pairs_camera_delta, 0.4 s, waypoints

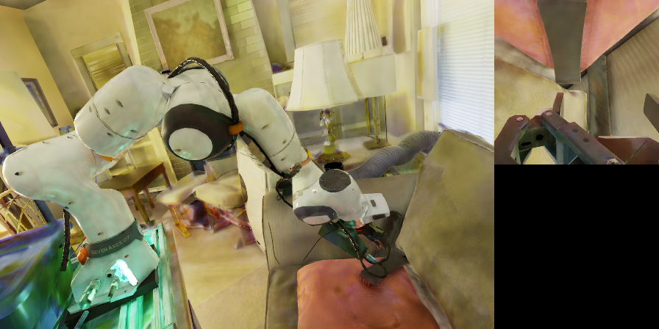R 389 242 782, 53 60 60, -56 -28 78, 81. Camera 801, -24 -91 -33

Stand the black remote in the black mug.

position x=+15 y=+49 z=-22 rotation rx=+0.9 ry=+1.0 rz=-2.0 grip=-1
